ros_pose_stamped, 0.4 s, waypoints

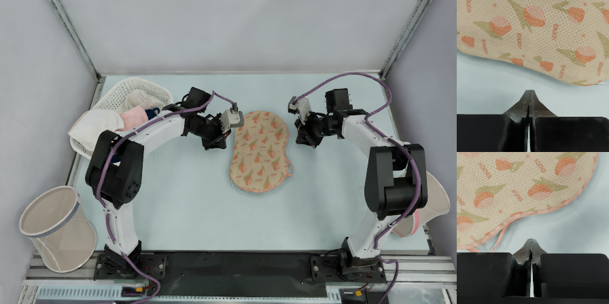R 390 -196 87, 34 61 -72, 86 -50 -2, 0. L 371 46 86, 12 -68 -72, -98 -19 1, 0. Camera -174 1 963, 51 3 -86, 2 -100 -2
right_pose: {position: {x: 0.3898, y: -0.1960, z: 0.0868}, orientation: {x: -0.805, y: -0.460, z: -0.321, w: 0.194}}
right_gripper: {position: 0.0000}
left_pose: {position: {x: 0.3706, y: 0.0462, z: 0.0864}, orientation: {x: 0.717, y: -0.589, z: 0.285, w: 0.242}}
left_gripper: {position: 0.0000}

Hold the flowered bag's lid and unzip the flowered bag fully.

right_pose: {position: {x: 0.3942, y: -0.1881, z: 0.0517}, orientation: {x: -0.806, y: -0.459, z: -0.321, w: 0.193}}
left_pose: {position: {x: 0.3733, y: 0.0469, z: 0.0502}, orientation: {x: 0.718, y: -0.588, z: 0.286, w: 0.240}}
left_gripper: {position: 0.0003}
